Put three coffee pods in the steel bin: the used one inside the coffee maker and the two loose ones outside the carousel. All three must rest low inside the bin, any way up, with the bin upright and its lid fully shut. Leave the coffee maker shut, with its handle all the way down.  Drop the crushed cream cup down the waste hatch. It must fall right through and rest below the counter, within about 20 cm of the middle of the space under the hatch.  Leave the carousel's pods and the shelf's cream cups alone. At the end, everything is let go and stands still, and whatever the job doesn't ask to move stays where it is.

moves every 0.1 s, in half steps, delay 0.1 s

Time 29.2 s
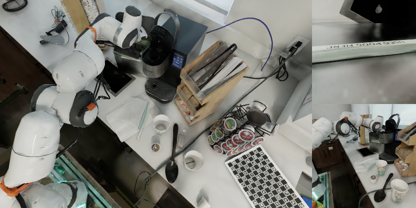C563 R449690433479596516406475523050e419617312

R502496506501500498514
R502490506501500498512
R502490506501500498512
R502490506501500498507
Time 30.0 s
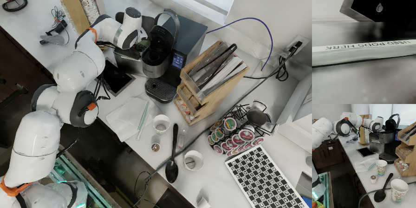C563 R450691434479596516406476523062e419617312

R500496500
hold
hold
R503502497
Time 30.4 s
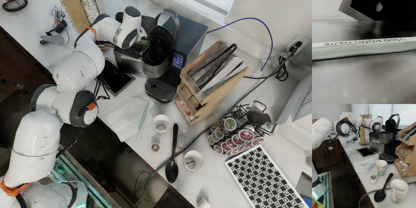C563 R449690434479596517406476523062e418617312

R503502497
R501502498
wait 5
R501476498
R501450496
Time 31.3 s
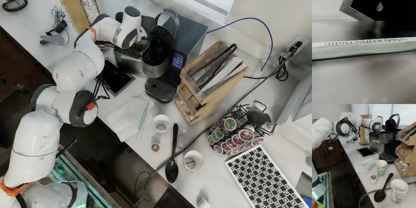C563 R450690434480596517406476523062e418617312

R501422498502502499500
R501404498
R501394496504504499500
R500392494
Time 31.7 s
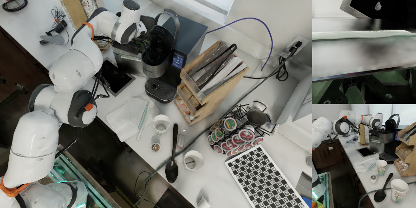C563 R450681435480596518405477522062e418615312

R500390492506506500500
R500386492508506500500
R499382488510508499500
R497380482512508499500
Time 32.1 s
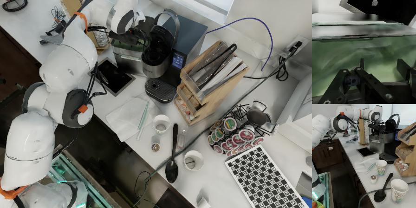C563 R450664435482596523405477521062e417609309

R489396468510508497500
R481416455510506497500
R473442443509506495500
R467464435507506494500
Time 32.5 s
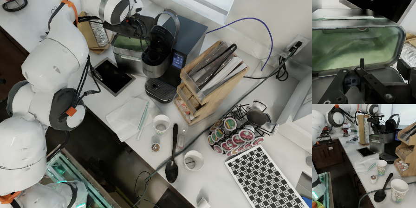C563 R449647433484594529405477522062e415599303

R458478418506504492500
R455484407505504490500
R456488390505504490500
R459488377504506491500
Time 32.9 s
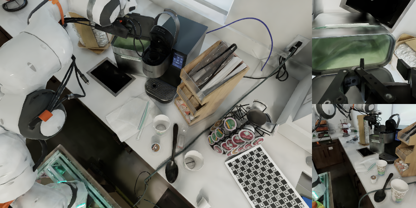C563 R446641426489594532404481522062e410585292

R475494353502508491500
R491500336500512494500
R517512320498514499500
R536522311496516501500
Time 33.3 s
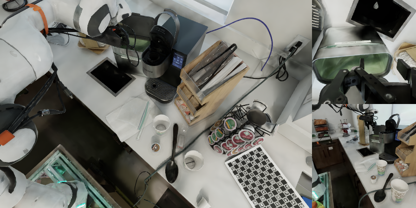C563 R445640408493595531404485525062e405573276

R552530310495518504500
R559532313495518504500
R561532320495514504500
R563530328494512502500
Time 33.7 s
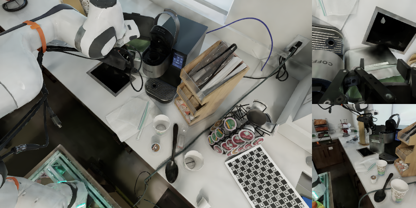C563 R455643381494596527408484536062e403566259

R567530333494512502500
R570530337492512502500
R572528338493510504500
R575528341491510505500
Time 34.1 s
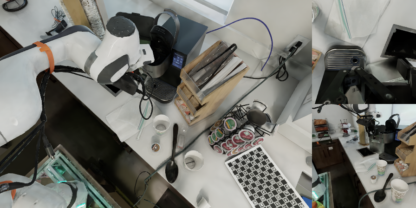C563 R469648357494597523412484545062e402564247

R578526345491510505506
R582526350491510505506
R583526354491510505507
R586526357491510505500
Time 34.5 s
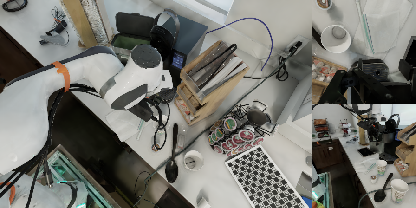C563 R484652333493598518417484553068e402564241

R587526359491510505500
R589526360490510503500
R593528361488510503500
R598530364487510504500
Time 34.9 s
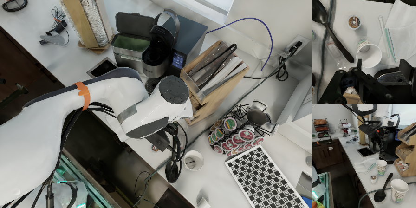C563 R498656309491599515422484560070e404564239

R603530367487510506506
R610528369487510506506
R615528370485510506507
R615528371485510506500
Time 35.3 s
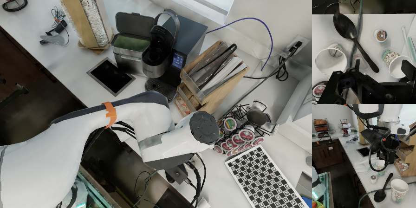C563 R512660286490599510428486567076e409565242

R618530373487512506500
R619532377490512507500
R621534376490512507500
R621534376490510507500
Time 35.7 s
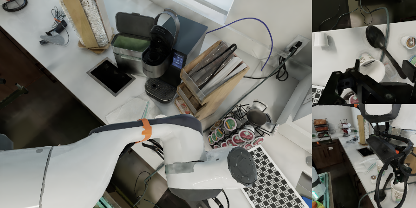C563 R527664263488599504434489574078e420569248

R616550382490510507506
R610566390491508507506
R590592408493506506505
R575612420495504505500
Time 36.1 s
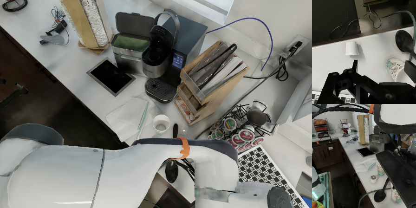C563 R540671243485599500440491579084e434576254

R553620445
R543620463
R536602479
R529582492503496495500
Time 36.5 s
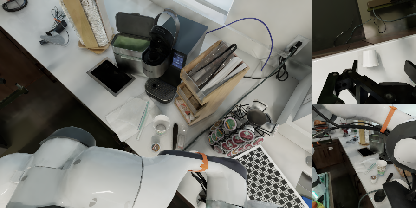C563 R545687232481598497442492581084e445585256

R525550501505496495500
R523526508507498494500
R522512510507498494500
R522506510507498494500
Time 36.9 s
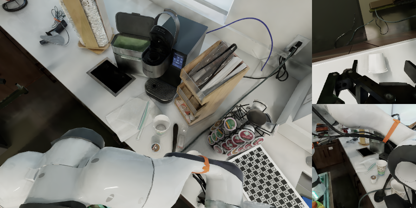C563 R546694230481598496442492581084e449588257

R520508511507498494500
R518508512507498494500
R515508508505498496500
R510506505
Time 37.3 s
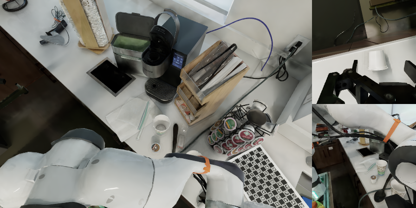C563 R548694231482598497441492580084e449589256

R507504502
R504504501
hold
hold
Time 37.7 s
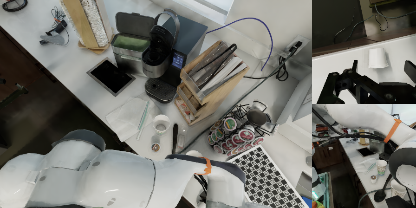C563 R549695231483599499441491580084e450589256

hold
hold
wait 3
R501508502502494499500
R502518506502486499500
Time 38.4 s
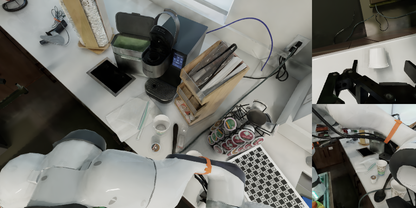C563 R549695231483599498440491580084e450589256

R500536508504482499500
R499552511504480501500
R493562506502486501500
R488566501502492501500
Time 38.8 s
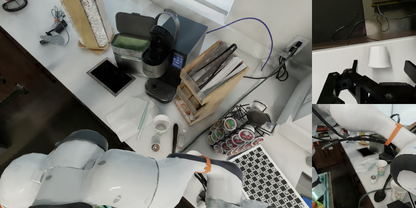C563 R550700233483599498434490574084e451591256

R485558498
R485548498
R487528499
R490514501
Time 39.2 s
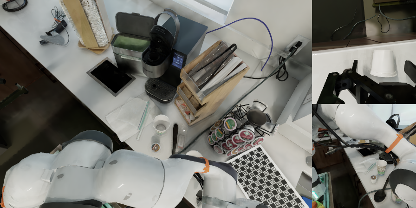C563 R549708232483598498432490573084e454594257

R490504503
R490500503
R490500503501500498460
R490500503502500499460
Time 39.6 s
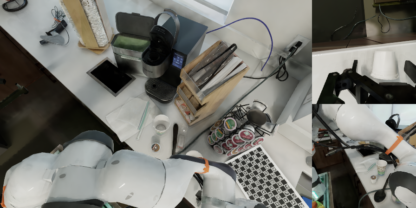C563 R549709232483598498432490573083e454594257

R488498503502500499460
R489496505502500499460
R493494504502500499460
R493492504502500499460
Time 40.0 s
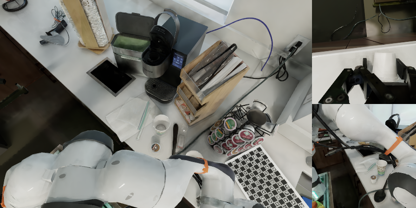C563 R548710232483598498432490573048e454594257

R497492503500500500460
R498496501500500500465
R500498500498500501465
R499502498498500501465
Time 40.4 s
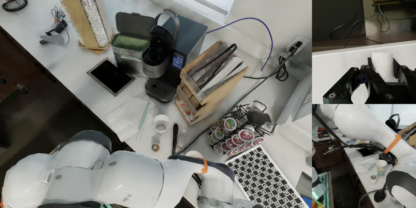C563 R548709233483599499432489573036e453593256

hold
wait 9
R506474498
R512446499
R515404502
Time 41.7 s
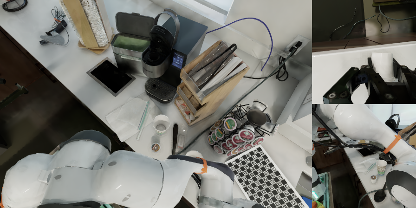C563 R548709232483599498432490572036e453592256

R514370506502500499490
R499342513504498499490
R486328516506496498490
R458338537507494496490
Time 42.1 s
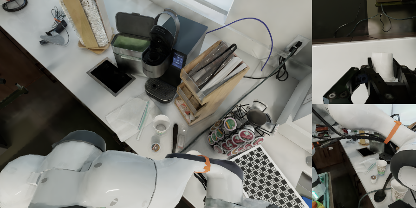C563 R551693233486599497429492570036e449588255

R439354555509492495490
R410386592509490495490
R384412618511490495490
R369436639511490495490
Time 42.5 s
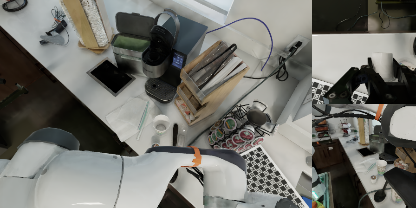C563 R547672240491600499425494566036e437578252

R363450647510488491490
R365458647511488488490
R364460645511488488490
R365460640513490488490
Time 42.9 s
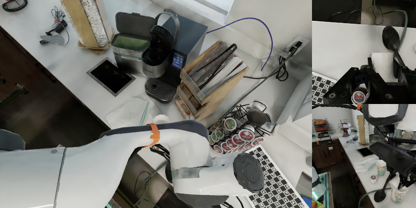C563 R531665263495600501420495560036e419568248

R369458637513490486490
R372458634511490487490
R374458634511490487490
R378458633511490487490
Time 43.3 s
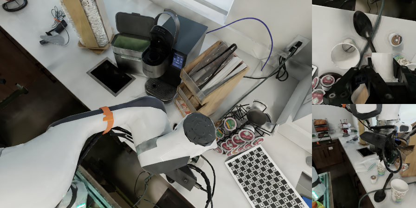C563 R513659285500600505416497554036e405564240

R381460630509490487490
R385460629509490489490
R387460628509490489490
R391460627509492489490
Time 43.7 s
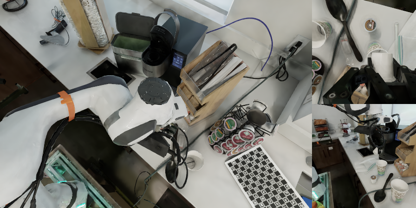C563 R496653308506599510412500547036e396563234

R391462629509492487490
R393462628507492490490
R394462630507490490490
R400462632507490490490
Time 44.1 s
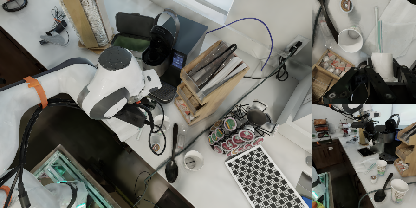C563 R478648329511598515409504541035e391563233

R408460636507490490490
R421460645507492490490
R432460655507492490490
R450466668505492490490
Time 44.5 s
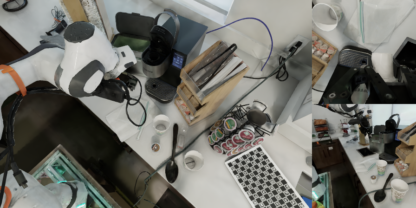C563 R462642350516597520406508534035e390563235

R466470680504490491490
R487476689504490491490
R502480697504492491490
R520490694502494493490
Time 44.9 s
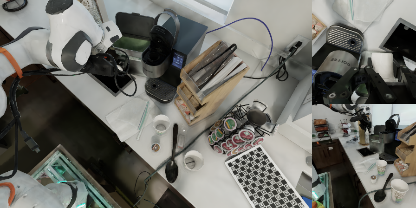C563 R454637373521594525405514527035e394564247

R531496689500496494490
R546504674496498493490
R552510660492500494490
R556516638488504495490
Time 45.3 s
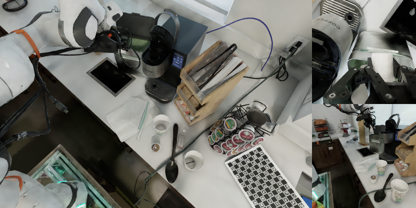C563 R456636398526592528405519523035e403568265

R558518623486506496490
R558518608486506496490
R557518598487506498490
R554528588487508498490
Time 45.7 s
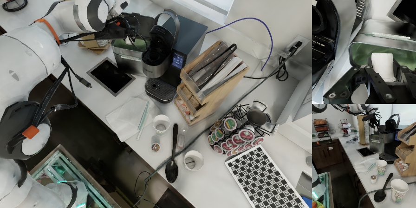C563 R463639414529593524405524521035e410578283

R550538581487508498490
R543562569485508498490
R535582559483508499490
R526598540484506501490
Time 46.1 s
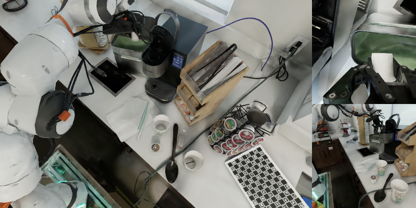C563 R468644424531593519406527522035e414590296

R520604527484506502490
R516604514484506502490
R514598506486508502490
R511590501488508501490
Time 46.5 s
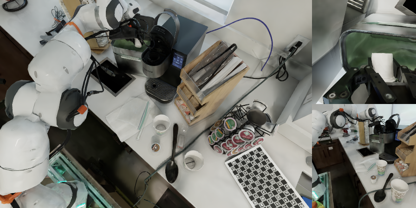C563 R470660429530595512406527521035e416602305

R508586500488508501490
R508580500490506501490
R508578500492506500490
R508574500494506500490
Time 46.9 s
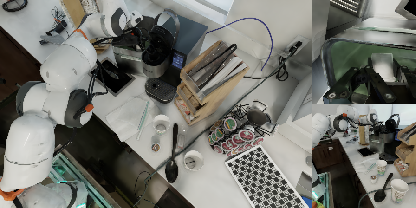C563 R470674429529595507406527521035e417608309

R509570502496506499490
R509562504498506499490
R509556504
R509548502
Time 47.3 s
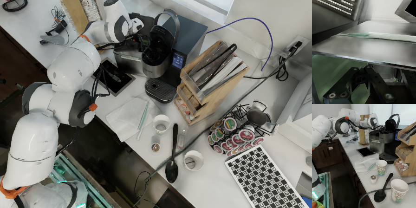C563 R470684429528596505406527521035e418612310

R509546502
R508532498
R509522495
R509512495499504498517
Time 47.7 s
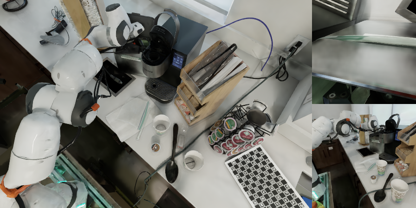C563 R470689429528596505406527521035e418614311

R509506495499504498517
R507506494498504499517
R505506495498504499511
R503506495
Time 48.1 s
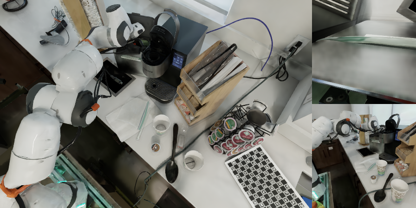C563 R471690429529596505406527522051e418615311

R499506498
hold
hold
hold
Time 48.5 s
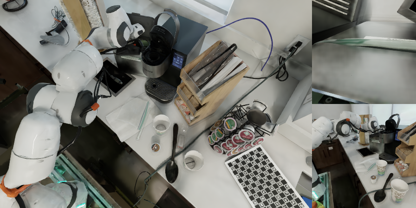C563 R471691429530595504407528523052e418615312

hold
hold
hold
hold
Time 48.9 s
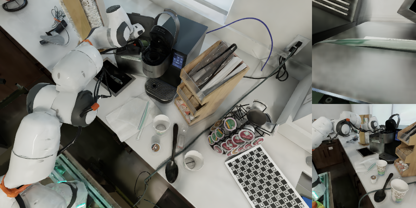C563 R471690429530595504407528523052e418615312

hold
hold
hold
hold
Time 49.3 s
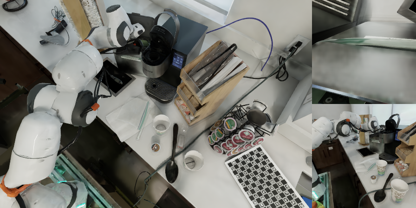C563 R471690429530595504407528523052e418616312

hold
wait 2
R498474499
R498450499502498499500
R496424499
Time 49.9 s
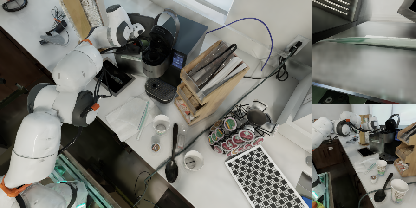C563 R471689429530595504407528524052e418616312

R493408496504496501500
R491396492
R489392491502496501500
R487388489504494501500
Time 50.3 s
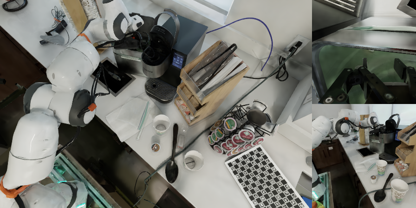C563 R472677430531595506408529525052e417613311

R485388492506492500500
R482382488510492499500
R479378485513490501500
R470390469513490502500
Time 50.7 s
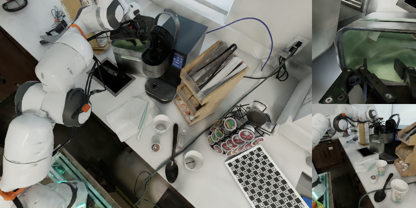C563 R471660431533594512408529526052e416606308

R463406452511490503500
R457434435510490505500
R453456424510492507500
R449474408511492509500
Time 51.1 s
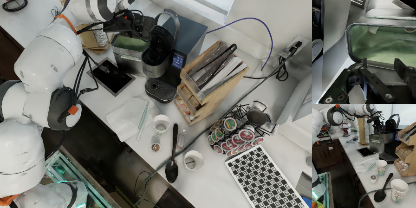C563 R467645428532593518407527525052e414595301

R444482397511494509500
R443488379509496510500
R443490365509498510500
R451500343507502510500
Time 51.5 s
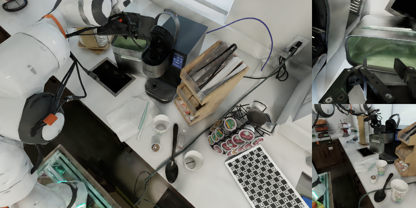C563 R462641419527594523405521525052e411582288

R461508326505504511500
R477524309501508512500
R490536297499512511500
R503546293496514509500
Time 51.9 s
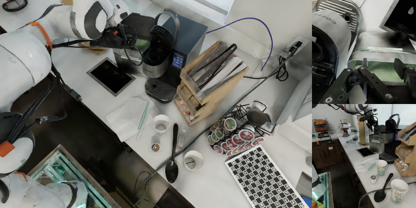C563 R459641398521595522406514530052e406571271

R514552294496514509500
R522554298496514509505
R528554305496514509505
R536554311496514509510
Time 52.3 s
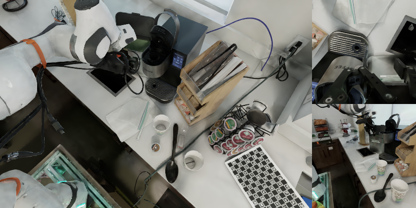C563 R463647371517597515408510539054e401565255

R539556316496514509505
R545556323497514511510
R546558327497514511505
R549558330496514509512
